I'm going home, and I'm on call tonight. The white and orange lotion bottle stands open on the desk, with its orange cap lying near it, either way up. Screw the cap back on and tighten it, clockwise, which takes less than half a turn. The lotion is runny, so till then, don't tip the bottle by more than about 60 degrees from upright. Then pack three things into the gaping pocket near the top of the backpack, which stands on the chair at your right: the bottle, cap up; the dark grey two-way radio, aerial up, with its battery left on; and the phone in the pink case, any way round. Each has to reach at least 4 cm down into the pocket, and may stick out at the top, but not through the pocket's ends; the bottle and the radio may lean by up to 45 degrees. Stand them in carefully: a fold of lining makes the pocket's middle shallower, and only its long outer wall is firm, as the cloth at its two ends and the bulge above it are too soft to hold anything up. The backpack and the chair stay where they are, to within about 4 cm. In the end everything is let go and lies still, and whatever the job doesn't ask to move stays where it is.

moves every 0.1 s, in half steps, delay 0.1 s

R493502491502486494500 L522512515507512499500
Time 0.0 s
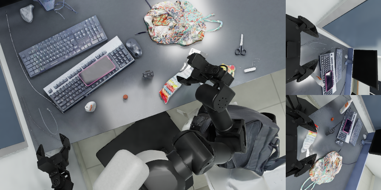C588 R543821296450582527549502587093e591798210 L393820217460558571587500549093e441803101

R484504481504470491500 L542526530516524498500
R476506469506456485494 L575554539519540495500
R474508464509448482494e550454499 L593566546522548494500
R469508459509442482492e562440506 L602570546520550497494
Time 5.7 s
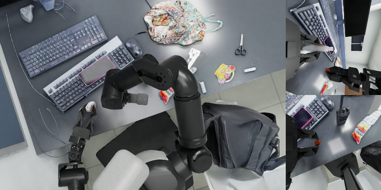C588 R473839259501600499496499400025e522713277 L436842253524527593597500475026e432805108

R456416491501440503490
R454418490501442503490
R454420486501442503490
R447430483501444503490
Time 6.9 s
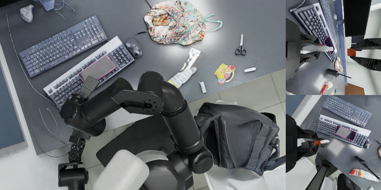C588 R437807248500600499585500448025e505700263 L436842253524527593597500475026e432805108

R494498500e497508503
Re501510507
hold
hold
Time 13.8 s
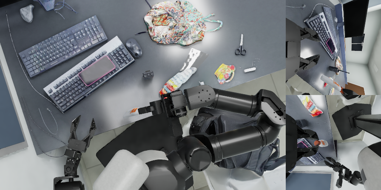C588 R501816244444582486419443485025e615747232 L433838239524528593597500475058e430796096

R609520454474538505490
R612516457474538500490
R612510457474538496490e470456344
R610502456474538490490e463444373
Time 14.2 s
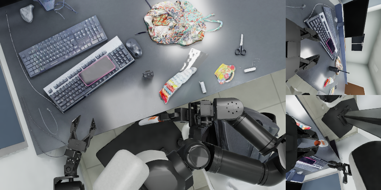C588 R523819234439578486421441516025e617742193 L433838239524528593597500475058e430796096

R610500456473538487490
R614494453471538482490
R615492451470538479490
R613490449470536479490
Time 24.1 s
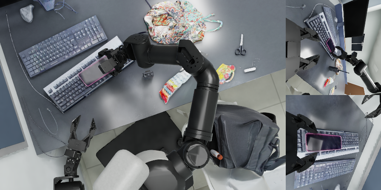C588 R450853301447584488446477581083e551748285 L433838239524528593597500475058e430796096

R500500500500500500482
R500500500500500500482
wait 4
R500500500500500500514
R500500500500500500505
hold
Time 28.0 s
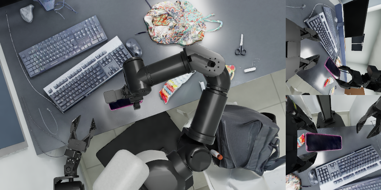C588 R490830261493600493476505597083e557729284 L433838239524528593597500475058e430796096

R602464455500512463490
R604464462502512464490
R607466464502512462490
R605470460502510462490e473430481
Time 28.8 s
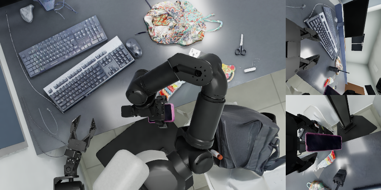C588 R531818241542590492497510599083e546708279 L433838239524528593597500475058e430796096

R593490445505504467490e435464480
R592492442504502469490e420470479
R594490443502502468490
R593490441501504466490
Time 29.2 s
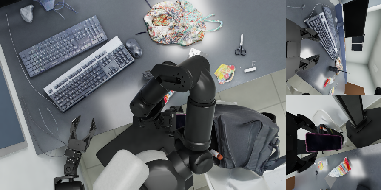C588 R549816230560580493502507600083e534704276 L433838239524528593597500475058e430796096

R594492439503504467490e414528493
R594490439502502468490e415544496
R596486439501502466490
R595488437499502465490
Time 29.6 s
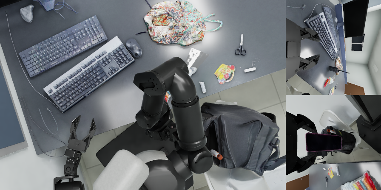C588 R567816218575565493507503600083e520711275 L433838239524528593597500475058e430796096

R595488437499502465490
R577486449498502473490e505608526
R555486464499502480490e536590529
R528490473497504490490
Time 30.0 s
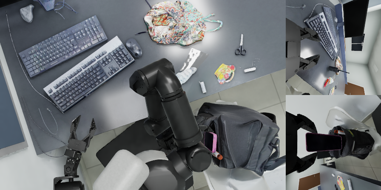C588 R582815209586550493509499600083e513729278 L433838239524528593597500475058e430796096

R512492487
R503496497
R503496499
R503496499
R503496499
R503496499
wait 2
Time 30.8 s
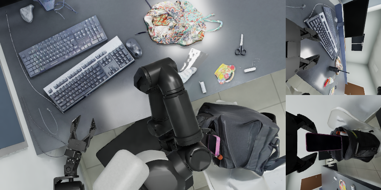C588 R584814206588547491510500600083e515734280 L433838239524528593597500475058e430796096

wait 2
R499520502
R499538502501502498490
R499560504e524562510
R498570506499502497490e531572508
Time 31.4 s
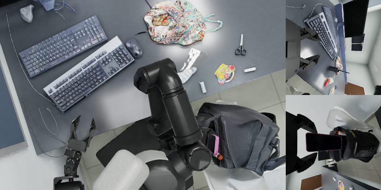C588 R584819207588547491510500599083e515739280 L433838239524528593597500475058e430796096

R497570501497504497490
R497564501
R499556502498502499490
R499552502e519544497
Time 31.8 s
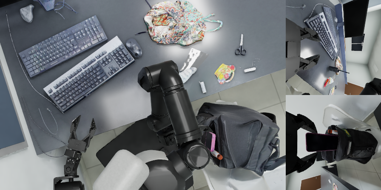C588 R584832208588545489512501599083e519751280 L433838239524528593597500475058e430796096

R499548502e522542498
R501544496
R501540498
R501538498
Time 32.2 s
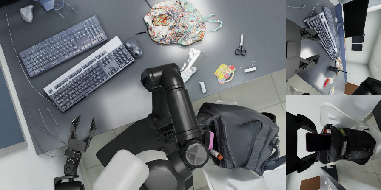C588 R585840208589545488512502599083e521758279 L433838239524528593597500475058e430796096

R498542499
R498536499e517530496
R499532497e519528495
R500530496
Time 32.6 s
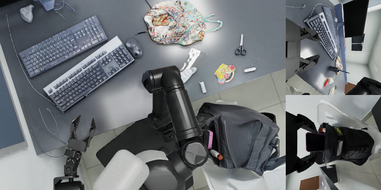C588 R585847208589545489512502599083e522764278 L433838239524528593597500475058e430796096

R499522497
R497516497
R497510497
R497506497e509506499
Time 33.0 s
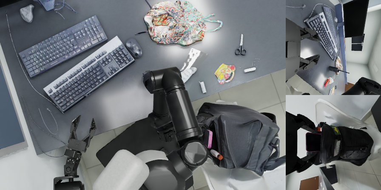C588 R586851209589545489512501599083e524767277 L433838239524528593597500475058e430796096

R495504496
R495504496
R497504497
R497504497
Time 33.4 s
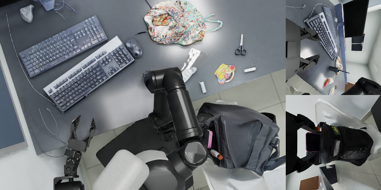C588 R585851208589545489512501599083e524767277 L433838239524528593597500475058e430796096

R497502497
R497502497
R497502497
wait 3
R500500500500500500514
R500500500500500500510
R501498503500500500508
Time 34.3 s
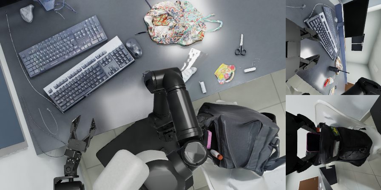C588 R585851208588545488513502599086e524767277 L433838239524528593597500475058e430796096

R502498505
R484492508
R468484511
R446478515500498504500
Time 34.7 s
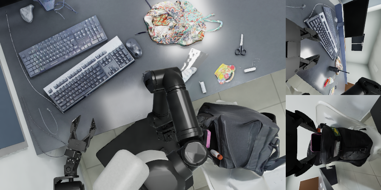C588 R583850208589545487513502599092e524766278 L433838239524528593597500475058e430796096

R438472520499498508500
R449480542492498529500e542424534
R464490561488500547500e602398548
R470488570484500556500
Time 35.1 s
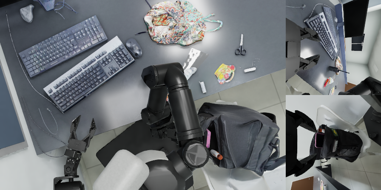C588 R573846214582556486511508599092e528755281 L433838239524528593597500475058e430796096

R466488579484494560500
R448480585487486559495
R432474589491480559495
R409468586495472550494
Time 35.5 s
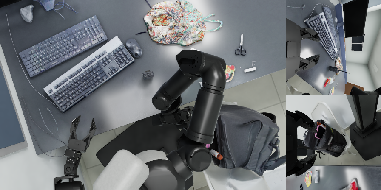C588 R566843230554582482495524597090e558735284 L433838239524528593597500475058e430796096

R397462579497466540495
R391456577499456530495
R392452571499454523500e454436503
R393450567496450516495e436424502
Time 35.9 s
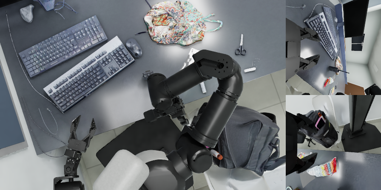C588 R547835244536593489465524590084e568726280 L433838239524528593597500475058e430796096

R397446568496446509500
R395448568493444508500
R395448568489440506500e465414475
R405448576483436504500e482418469
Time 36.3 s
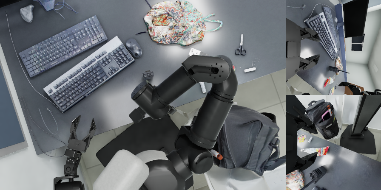C588 R526825256531595495433526569080e559713280 L433838239524528593597500475058e430796096

R419452588481438503500
R440476590477446508500
R450492587473450513500
R469516582469456518500
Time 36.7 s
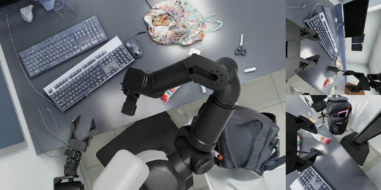C588 R509818271528596491408530525080e559706276 L433838239524528593597500475058e430796096

R479534580466460525500
R500554574465466529500e517586526
R507564568466470530500
R512548544478486517500
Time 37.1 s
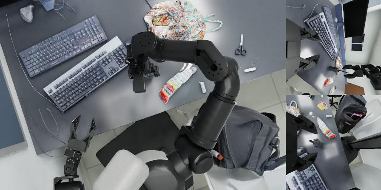C588 R504825284515595474401512488080e562718280 L433838239524528593597500475058e430796096

R511536530487494510500
R504530523487488516500
R506524517493494508500
R503512510
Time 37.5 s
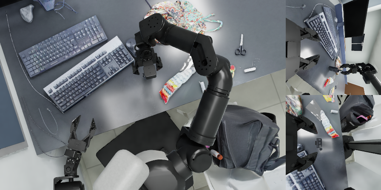C588 R506832290508593464402500479080e559728283 L433838239524528593597500475058e430796096

hold
hold
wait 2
R500510494
R503522488
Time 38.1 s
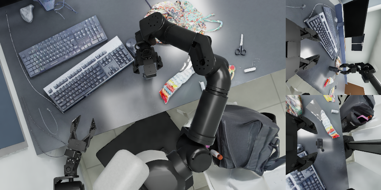C588 R506833290508593464402500479080e558729284 L433838239524528593597500475058e430796096

R504536480500500500492
R505544478500500500492
R504536480498500499491
R503526486500500500495
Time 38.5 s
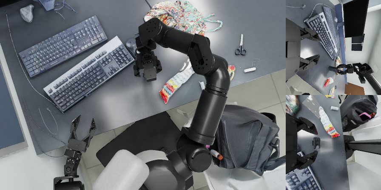C588 R507840287508593464402500479074e558731284 L433838239524528593597500475058e430796096

R500514494500500500460
R500504496499500502460
R500500500499500502460
R500500500500500500460
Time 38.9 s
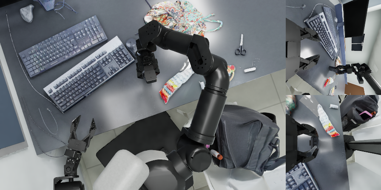C588 R507842286507593464402500479051e558732284 L433838239524528593597500475058e430796096

R500500500500500500460
R500500500500500500460
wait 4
R500480500
R500460500
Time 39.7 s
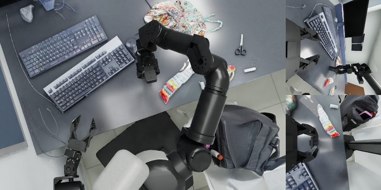C588 R507842286508593464402500479052e558732284 L433838239524528593597500475058e430796096

R506442496501506498490
R513436490498508495490
R539446468493522484490
R562460454493534474490
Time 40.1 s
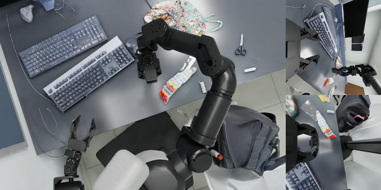C588 R510831284510592462401504485052e565727282 L433838239524528593597500475058e430796096

R581470438489540468490
R582472432487542467490
R582474430488542465490
R579474428489544468490e600552444
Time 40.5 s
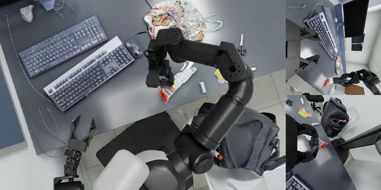C588 R527825272519585452405529513052e581728274 L433838239524528593597500475058e430796096

R574476429492544473490e634658399
R569480426494544478490
R550484419502550490490e595576377
R582482419509558484490e599514352
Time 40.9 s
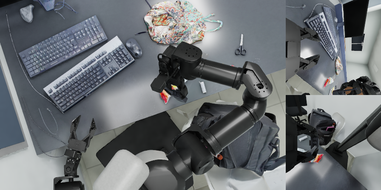C588 R540822259519579442419546536051e602746256 L433838239524528593597500475058e430796096

R604486404516566487490e608500296
R608488403525568491490e596484252
R586490410525554497490
R567496419524548503490
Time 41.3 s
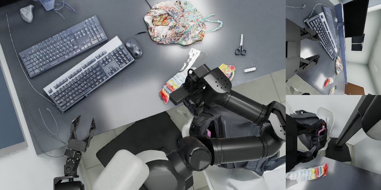C588 R557820243499586449444542572051e617747219 L433838239524528593597500475058e430796096

R563498418524546505490
R565498419524546503490e411408257
R567498419523546503490e375392292
R575496416519546501490
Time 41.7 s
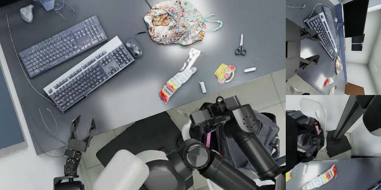C588 R569820227481594470468523592051e608734172 L433838239524528593597500475058e430796096

R572498417521546502490
R586492399515544500490e397208620
R580490403510540497490e420314597
R570488412505536498490e444400559
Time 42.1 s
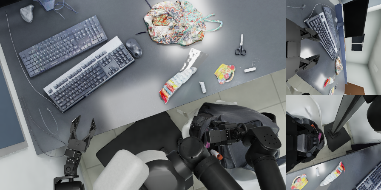C588 R580821216472596493492505600052e589696167 L433838239524528593597500475058e430796096

R540494445497518497490
R509500484
hold
hold
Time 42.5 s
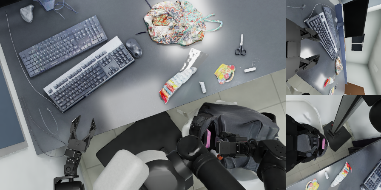C588 R586820207472596496504505600052e584685174 L433838239524528593597500475058e430796096

hold
R502518501
R502536501
R497556503e553522534
R499568504e565528548
R500570496
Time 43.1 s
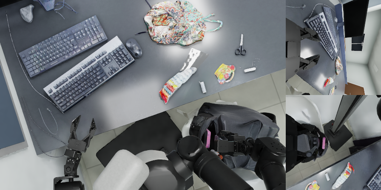C588 R587828208473596497504504600052e590689177 L433838239524528593597500475058e430796096

R501570498
R497570503e554552526
R497570503e551554529
R497560497
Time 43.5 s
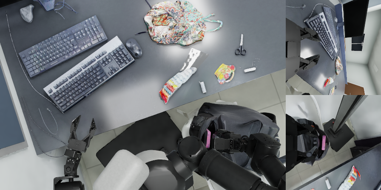C588 R588842208473596497504505600052e602698182 L433838239524528593597500475058e430796096

R499550497
R500538500
R500530500
R500520500
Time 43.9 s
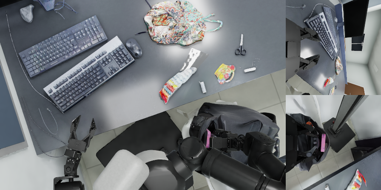C588 R588852207473596496504505600052e608707184 L433838239524528593597500475058e430796096

R497514501
R500508500
hold
hold
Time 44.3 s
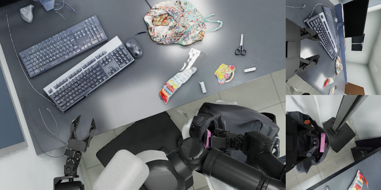C588 R588854207472596496504505600052e609709185 L433838239524528593597500475058e430796096

hold
R502500501500500500520
R502498501500500500520
R502498501500500500517
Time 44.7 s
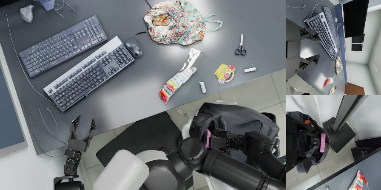C588 R588854207472596496504505600058e609709185 L433838239524528593597500475058e430796096

R499498502500500500508
R504484501
R506472500
R514452502
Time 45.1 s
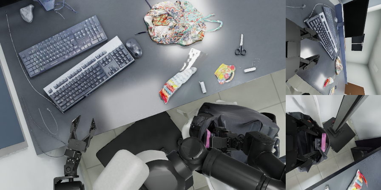C588 R588852208472596496504505600070e608707184 L433838239524528593597500475058e430796096

R516438502
R521422502
R521412502
R519430501
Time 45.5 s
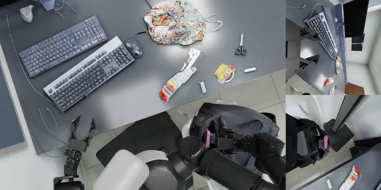C588 R591839208471596496504505600070e601697184 L433838239524528593597500475058e430796096

R517450500e471452529
R506474500e486472529
R506492496
hold
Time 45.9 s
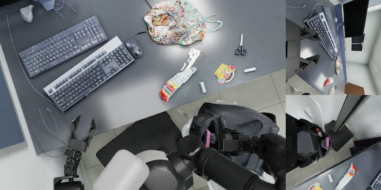C588 R593830208472596496504505600070e596688187 L433838239524528593597500475058e430796096

hold
hold
hold
hold
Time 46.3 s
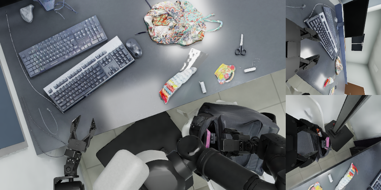C588 R593830208472596496504505600070e596688187 L433838239524528593597500475058e430796096

hold
hold
hold
hold
